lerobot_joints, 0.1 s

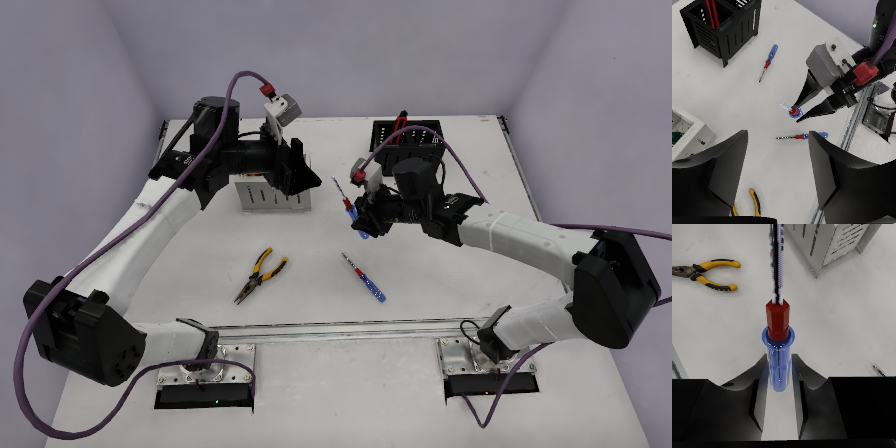R joints 37 78 48 -5 -18 -7, 267 -29 164, 40 73 -55, 87 -50 -4, 22. L joints -21 72 69 -24 43 9, 292 77 311, 38 -85 -36, -85 -47 24, 59. Camera -172 47 858, 53 -3 -85, -3 -100 2
{"right_j1.pos": 37.3, "right_j2.pos": 78.1, "right_j3.pos": 47.6, "right_j4.pos": -4.5, "right_j5.pos": -17.8, "right_j6.pos": -7.0, "right_grip.pos": 24, "left_j1.pos": -21.2, "left_j2.pos": 72.2, "left_j3.pos": 69.3, "left_j4.pos": -24.1, "left_j5.pos": 42.5, "left_j6.pos": 8.7, "left_grip.pos": 66}

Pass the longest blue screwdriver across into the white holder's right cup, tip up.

{"right_j1.pos": 37.9, "right_j2.pos": 76.7, "right_j3.pos": 44.9, "right_j4.pos": 8.4, "right_j5.pos": -19.5, "right_j6.pos": -5.0, "right_grip.pos": 0, "left_j1.pos": -20.1, "left_j2.pos": 72.6, "left_j3.pos": 68.5, "left_j4.pos": -23.0, "left_j5.pos": 48.4, "left_j6.pos": 11.4, "left_grip.pos": 66}
